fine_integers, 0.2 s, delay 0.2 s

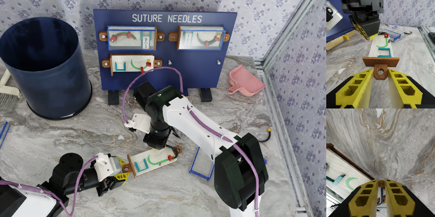R 333 -76 69, -1 -1 -100, 93 -37 0, 11. L 244 30 57, 34 -87 -35, -93 -37 1, 28. Camera -1 2 841, 51 -11 -85, -4 -99 11
33283,-7560,6944,25975,17573,-263,1128,24389,2963,5708,17883,-12057,12294,2794

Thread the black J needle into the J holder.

33670,-7386,7260,26024,17593,-16,0,24389,2963,5708,17883,-12057,12294,1408
